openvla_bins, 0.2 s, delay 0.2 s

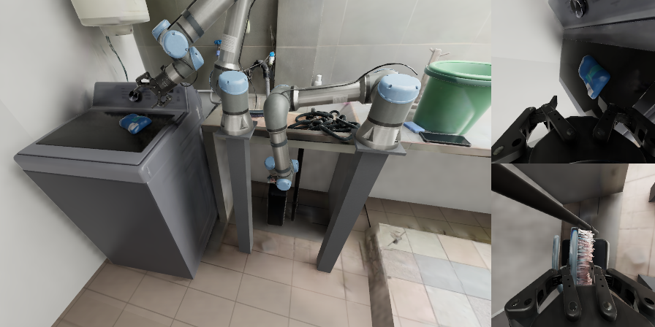R 245 117 1437, 33 40 86, -12 92 -38, 36. L -457 -286 886, -84 47 27, 52 57 63, 87. Camera 540, -4 -78 -62

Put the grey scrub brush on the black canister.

134 126 156 131 135 130 1 128 128 128 128 128 128 254
